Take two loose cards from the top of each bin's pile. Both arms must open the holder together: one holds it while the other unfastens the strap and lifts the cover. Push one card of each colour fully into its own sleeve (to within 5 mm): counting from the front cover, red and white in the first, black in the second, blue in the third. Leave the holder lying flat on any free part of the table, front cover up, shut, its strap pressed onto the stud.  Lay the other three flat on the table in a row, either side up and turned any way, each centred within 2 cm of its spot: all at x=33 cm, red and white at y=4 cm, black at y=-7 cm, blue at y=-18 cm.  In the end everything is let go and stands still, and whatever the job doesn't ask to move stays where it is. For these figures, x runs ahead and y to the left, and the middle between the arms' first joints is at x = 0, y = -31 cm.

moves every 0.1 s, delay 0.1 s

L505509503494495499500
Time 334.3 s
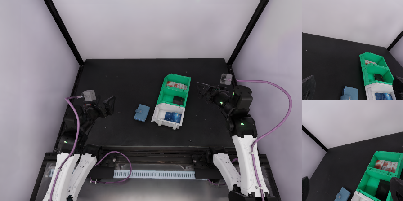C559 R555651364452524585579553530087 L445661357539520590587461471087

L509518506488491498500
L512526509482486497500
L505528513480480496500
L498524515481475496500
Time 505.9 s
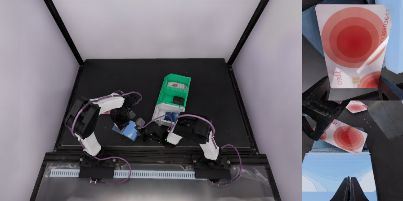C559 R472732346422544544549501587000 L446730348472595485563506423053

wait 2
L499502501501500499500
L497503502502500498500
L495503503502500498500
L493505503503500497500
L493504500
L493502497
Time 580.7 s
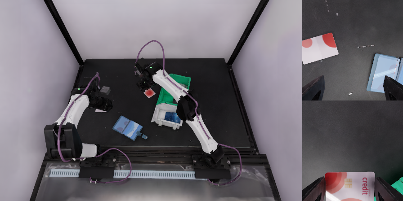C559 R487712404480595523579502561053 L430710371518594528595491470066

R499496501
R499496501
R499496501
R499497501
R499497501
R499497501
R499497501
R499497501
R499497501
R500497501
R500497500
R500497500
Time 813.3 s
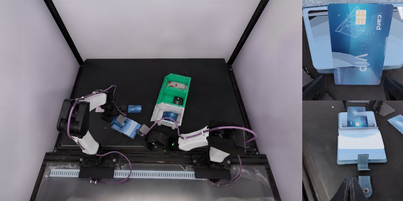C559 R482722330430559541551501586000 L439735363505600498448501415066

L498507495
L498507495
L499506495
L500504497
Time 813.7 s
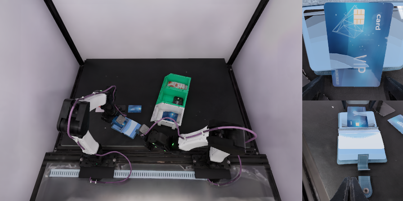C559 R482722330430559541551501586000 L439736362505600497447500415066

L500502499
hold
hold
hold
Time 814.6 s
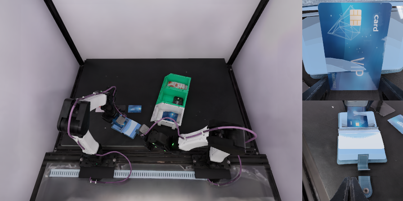C559 R482722330430559541551501586000 L439737362505600497447500415053

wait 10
L500496500
L499493500
L500487500
L500480500
L501476500501495500500
L502473502502491500500
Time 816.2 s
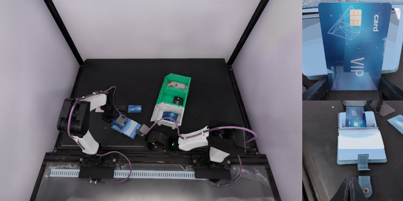C559 R482722330430559541551501586000 L438736360505600495447498415053

L503475501503483501500
L504479499502477501500
L505482498502473502500
L506484497502470502500
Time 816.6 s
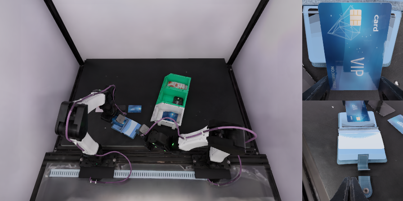C559 R482722330430559541551501586000 L438732360504600497461499408053

R498502508 L507485496502470502500
R495504515501499502500 L507485495502469502500
R490508528502499504500 L506487494501469502500
R485510538504498506500 L506488492501469502500
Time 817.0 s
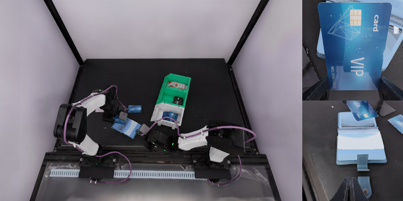C559 R482724333431559541552501586000 L439729360503600500487500401053

R480509538505496508500 L506488492501469502500
R473502534506495512500 L506488491501469502500
R467497525508494515500 L505489491501468502500
R465496520509495517500 L505489491501468502500
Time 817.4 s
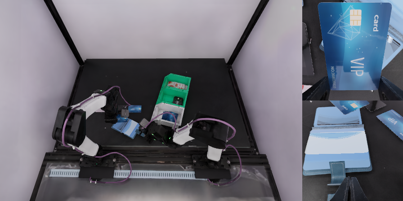C559 R480732345430556544553500585000 L441727358500600501513501401053

R472493512508496514500 L505490490501468502500
R479487507506497511500 L505490490501469502500
R485481505505497509500 L505489491501469502500
R488484504504498507500 L504489491501468502500
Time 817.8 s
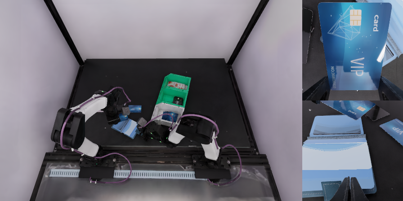C559 R475733347425549544551501586000 L442726356498600501540502408053

R491488504503498505500 L504489492501468502500
R492490503502498504500 L505488493502468502500
R494493503501499503500 L505492493502474504500
R496497501 L506495494501479505500
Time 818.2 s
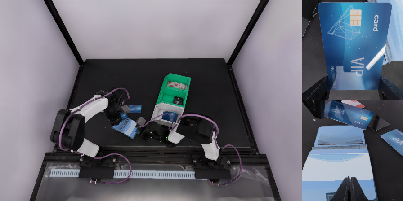C559 R473730347422545544550501587000 L442725354495600499562502422053

L505499495500488506500
R501502500 L503501496499495506500
R501503500 L502504498498500506500
R501503500 L502505498497503506500
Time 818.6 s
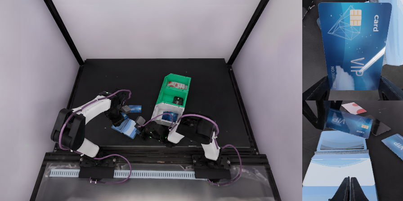C559 R472729347421544544549501587000 L443726352490599497567504426053

R501503500 L502505499497504506500
R501502500 L502503500499504505500
L502499501500503503500
L503496503
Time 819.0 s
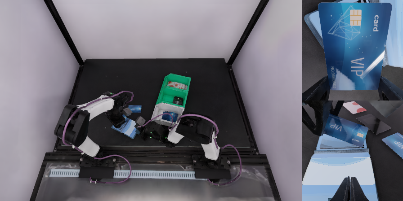C559 R472730347422544544549501587000 L443729351485599494565505424053

L503496503
L503496503
L503496503
L503496503
L502496503
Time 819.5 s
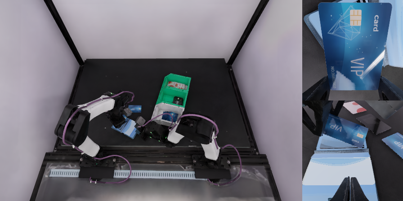C559 R472730347422544544549501587000 L443729351485599494564506423053

L502497502
hold
hold
hold
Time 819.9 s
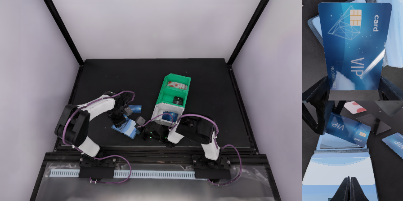C559 R472730347422544544549501587000 L444728352485599495563506423053

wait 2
R500504502 L501502500
R500506504 L501504500
R500508504 L502505499
R499508504 L502507499501501500500
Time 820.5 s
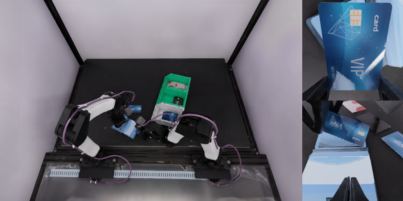C559 R473732348423546544550501587000 L444728351484599495563506423053

R497505503 L503509499
R496502502 L502509500
R496503501 L500508499
R498503500 L499508498
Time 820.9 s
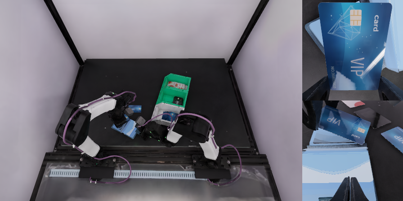C559 R473734349423545544550501587000 L445729352485599496562506422053

R499503500 L498507497
R500503500 L498507497
R500503499 L498507496
R500503499 L498505497
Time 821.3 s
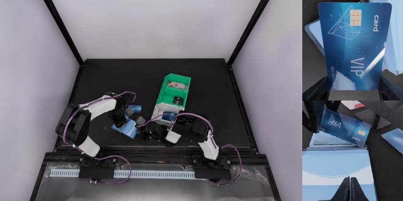C559 R472734349422544544550501587000 L445730352484599496562506422053

R500503499 L499503499
R500503499
R500503499
R500502499
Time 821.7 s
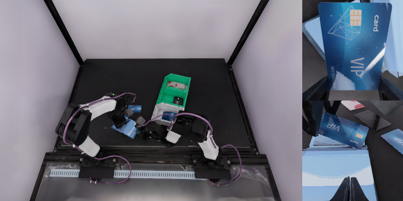C559 R472734349422543544550501587000 L445730351485599496562507422053

R501503499
R501502499
R501503499
R501502499
R501502499
R501502499
R501502499
R501502499
R501502499
R501502499
R501502499
R501502499
R501502499
R501502500
R501502500
R501502500
R501502499 L498500500
R501502499 L497500501
R501502499 L497499501
R501502500 L498499501
R501502500 L498499501
R501502500 L498499501
R501502499 L498499501
R501502499 L498499501
hold
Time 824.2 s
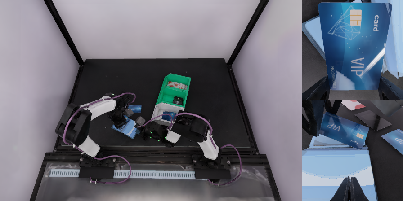C559 R472734349422543544550501587000 L444730351484599496563507422053

R501502500
hold
R501502500
hold
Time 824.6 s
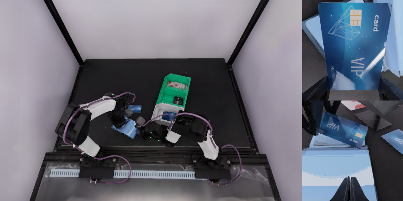C559 R472734349422543544550501587000 L444730351484599496562507422053

hold
L500500502
L499500502
L499500502
hold
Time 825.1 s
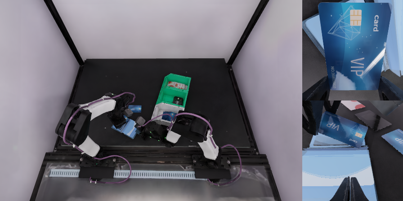C559 R472734349422544544550501587000 L444730351484599495562506422053

hold
hold
hold
hold
L501501501
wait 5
L500502501
L500502500
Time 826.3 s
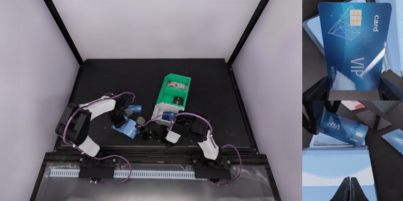C559 R472734349422544544550501587000 L444730352484599496562507422053

hold
hold
L499501499
L499501498
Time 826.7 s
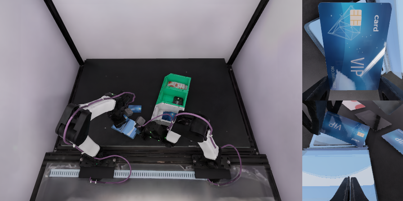C559 R472734349422544544550501587000 L444731352484599496562507422053

L499501498
L499501498
hold
hold
hold
L500501499
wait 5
L502501499
L503501498
L505501497
L506501496
L507501496
L508501495
L509501495
L509500495
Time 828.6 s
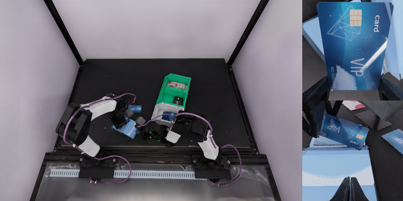C559 R472734349422544544550501587000 L445731351484599496561507421053

L507500496
L506500497
L504500498
L504500498
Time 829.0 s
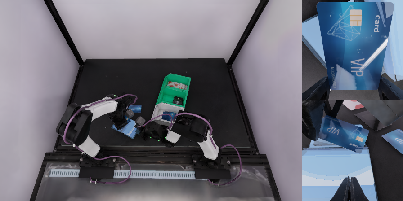C559 R472734349422544544549501587000 L445731351483599497561508422053

L504500498
L504500498
L504500499
L503500499
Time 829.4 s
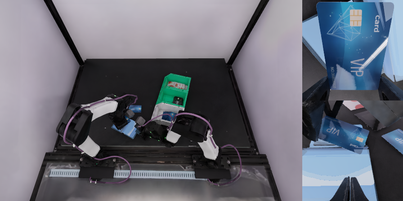C559 R472734349422544544549501587000 L446731350483599497562508422053

L502499499
L502499500
hold
hold
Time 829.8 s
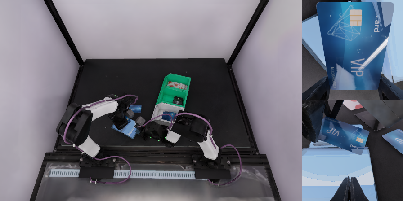C559 R472734349422544544549501587000 L446732350484599496563508422053

hold
L501497500
L501495501
L500495501
L500495501
L500495502
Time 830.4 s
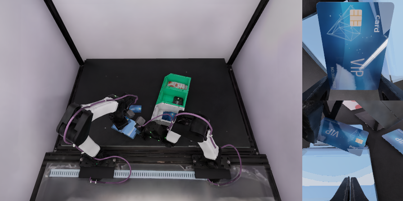C559 R472734349422544544549501587000 L446732350484599495563507422053

L500495502
L500495502
L500495502
L500495502
L500496503
L500496502
L500497502
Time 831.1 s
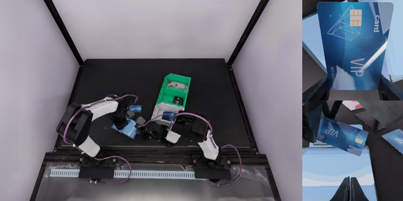C559 R472734349421544544549501587000 L446731349484599495563506422053

L500498502
L500498502
L500498502
L500498502
L500499502
L500499502
L501499502
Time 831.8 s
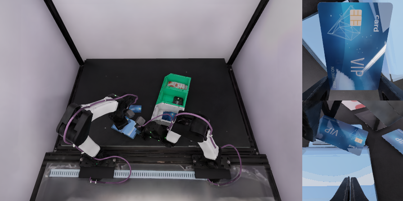C559 R472734349421544544549501587000 L446731350483598495563507422053

L501499502
L501500502
L501500502
L501500502
L502500502
L502500502
L502500502
L501500502
L501502502502501498500
L501505501504501496500
L502507501505501495500
L502509498506501494500
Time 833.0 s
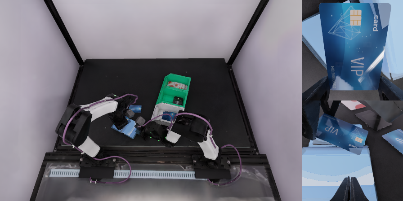C559 R472734349421544544549501587000 L446730350485599498562508422053

L504511497506501494500
L505512496505501493500
L505511496503501494500
L504510496501501495500
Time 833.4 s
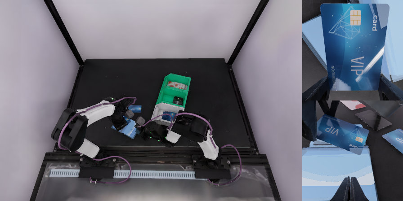C559 R472734349421544544549501587000 L446731350489599504562511423053

L504509496500501497500
L503509496499501497500
L502509495
L502509495
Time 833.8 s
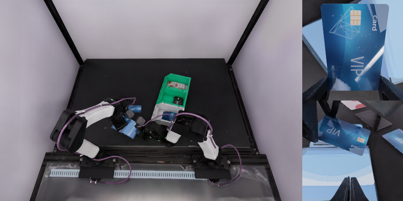C559 R472734349421544544549501587000 L447731350491599506562510423053

L501508494
L500506494
L498504496
L498503497
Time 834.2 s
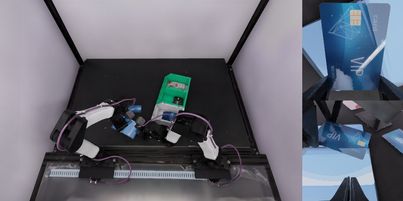C559 R472734349421544544549501587000 L448733349493600505562508422053

L497502497
L498502497
L497501498
L497501498
L498501498
L499501499
L498501499
L498501499
L498501499
hold
L498501499
L498501499
hold
L498500500500500501513
L497500502500500501513
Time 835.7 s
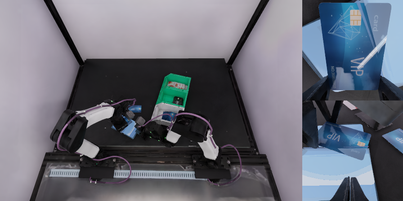C559 R472734349421544544549501587000 L448733349493600505562508422056

L497500502500500501509
hold
L500500499
L500499499
L500491499
L499483500
L497482503499495499484
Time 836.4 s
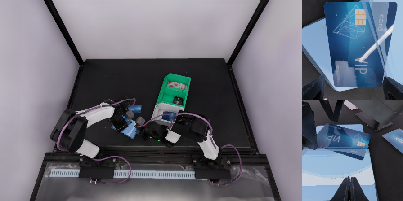C559 R472734349421544544549501587000 L447733349491599505562510422065

L496482510501490498484
L495485517503485497472
L494488519504481497481
L495491520505479497470
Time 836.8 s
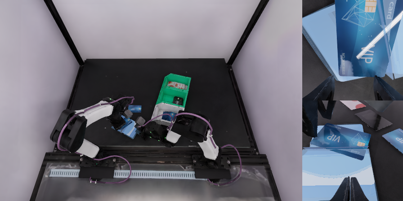C559 R472734349421544544549501587000 L444731350490599503568509427032

L495493521505478498481
L496495520504479498476
L496496521505480498487
L499499519506485498495
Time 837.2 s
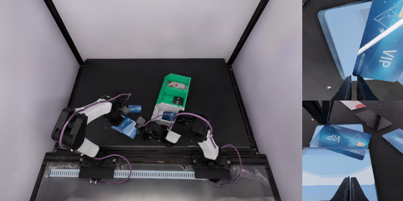C559 R472734349421544544549501587000 L441731352489599500579509439000

L501501517506489498500
L503501516506493498500
L503503514505495498500
L502504512505495498500
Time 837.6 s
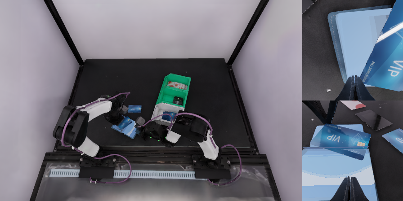C559 R472734349421544544549501587000 L441733354489599501582509444000

L501506511505495498500
L501505509504496498500
L501502509504496498500
L501499509504496498500
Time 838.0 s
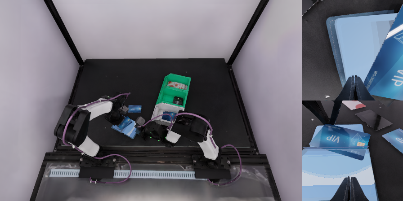C559 R472734349421544544549501587000 L441735354489599501582510444000

L501498509504496498500
L500498508503496498500
L500498507503496498500
L500498507503496499500
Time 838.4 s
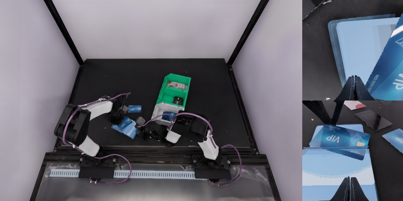C559 R472734349421544544549501587000 L441735355490599502583510446000

L501498505503498499500
L501498503
L501498502
L501498501
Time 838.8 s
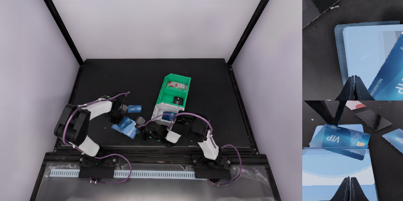C559 R472734349421544544549501587000 L441735357490599504584510447000

hold
hold
hold
hold
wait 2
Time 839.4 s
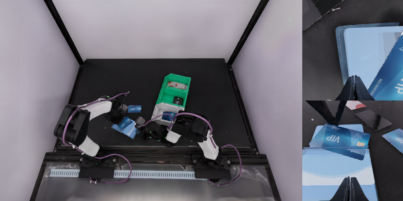C559 R472734349421544544549501587000 L442735357491599505585510448000

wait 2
L504500497
L508500495499500500500
L511500494
L513500492498500499500
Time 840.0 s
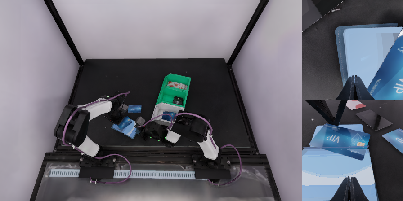C559 R472734349421544544549501587000 L443734356491599505585510448000

L514500491
L514500491
L515500490497499498500
L514500490497499498500
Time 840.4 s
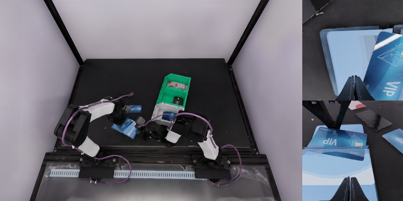C559 R472734349421544544549501587000 L447734355492599505584510447000

L514500490496499497500
L515500490496499497500
L515501490495500495500
L515500492495500495500
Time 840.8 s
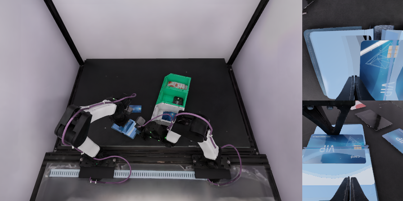C559 R472734349421544544549501587000 L450735353494600504585507448000

L513500493495500495500
L513500493495500495500
L514501493495500494500
L515501493495500494500
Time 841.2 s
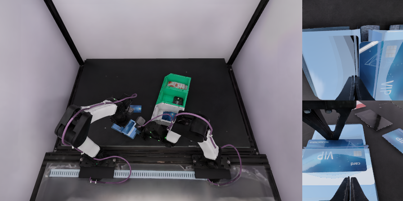C559 R472734349421544544549501587000 L452735352498600502586502448000

L513501494495501495500
L511501495496501496500
L509501496496501497500
L508501497497501498500
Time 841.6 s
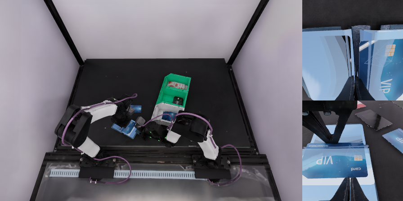C559 R472734349421544544549501587000 L453735351500600500586500449000

L508501497497501498500
L507501497497501498500
L507500498497501498500
L506500498497501498500
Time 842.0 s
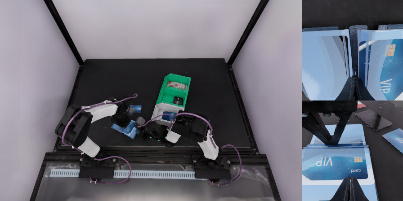C559 R472734349421544544549501587000 L454735350501600499586499448000

L505499499
L504499499
L503499499
hold
